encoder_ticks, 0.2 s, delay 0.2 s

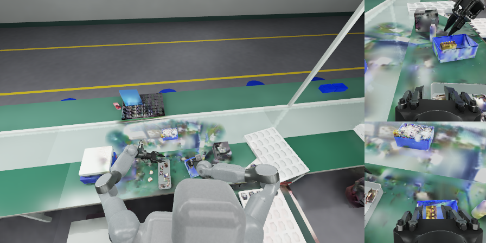R joints 16 52 -83 100 109 -12 40, 553 -42 104, 55 25 -80, 42 -91 0, 39. L joints 9 -53 40 -41 -36 -16 64, 569 174 68, 13 -83 -55, -99 -16 0, 44. Camera -41 21 1332, 63 1 -78, 5 -100 2
2235,2640,1105,3183,3288,1907,2503,39,2150,1448,2509,1581,1633,1863,2780,44

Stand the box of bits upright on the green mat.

2221,2648,1100,3169,3280,1917,2500,40,2150,1448,2509,1581,1633,1863,2780,44
